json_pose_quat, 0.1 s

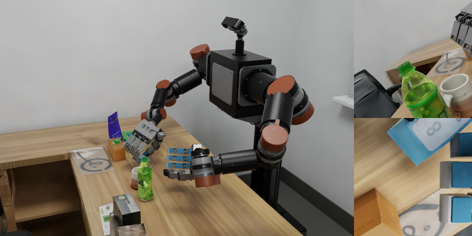R 519 -37 65, 32 -29 -90, -91 -36 -20, 22, tips -99 -64 137, -100 -112 136, -63 -110 120, -38 -126 117. L 486 310 169, 91 -41 0, -41 -91 0, 97, tips -103 49 143, -130 164 143, -101 178 142, -71 192 140. Camera 936 1681 914, -32 -88 -34, -94 34 0
{"right": {"position": [0.519, -0.037, 0.065], "rotation": [0.029, 0.796, -0.564, 0.219], "gripper": 0.022, "thumb": [-0.099, -0.064, 0.137], "index": [-0.100, -0.112, 0.136], "middle": [-0.063, -0.110, 0.120], "ring": [-0.038, -0.126, 0.117]}, "left": {"position": [0.486, 0.310, 0.169], "rotation": [0.149, 0.693, -0.148, 0.689], "gripper": 0.097, "thumb": [-0.103, 0.049, 0.143], "index": [-0.130, 0.164, 0.143], "middle": [-0.101, 0.178, 0.142], "ring": [-0.071, 0.192, 0.140]}}

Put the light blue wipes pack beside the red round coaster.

{"right": {"position": [0.535, -0.021, 0.057], "rotation": [0.039, 0.788, -0.572, 0.223], "gripper": 0.021, "thumb": [-0.099, -0.063, 0.138], "index": [-0.100, -0.113, 0.136], "ring": [-0.037, -0.126, 0.116]}, "left": {"rotation": [0.149, 0.694, -0.148, 0.689], "gripper": 0.100, "thumb": [-0.103, 0.050, 0.143], "index": [-0.129, 0.163, 0.143], "middle": [-0.100, 0.178, 0.142], "ring": [-0.070, 0.191, 0.140]}}
